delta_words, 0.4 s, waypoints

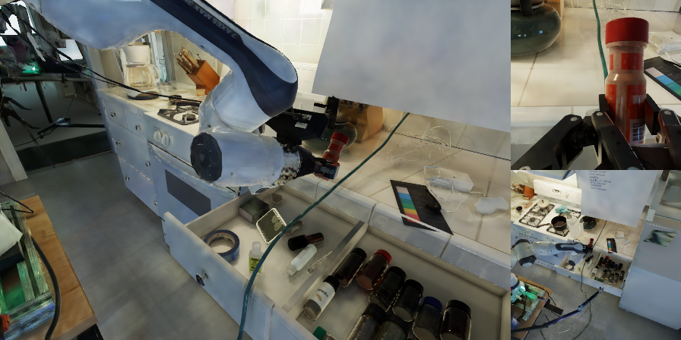R 177 268 528, 72 33 61, 67 -8 -74, 37. Camera 565, 1 48 88, 100 -2 0

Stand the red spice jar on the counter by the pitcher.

R left 1 down 12 away 153 tipaway 23 ccw 2 tipright 21 close 37
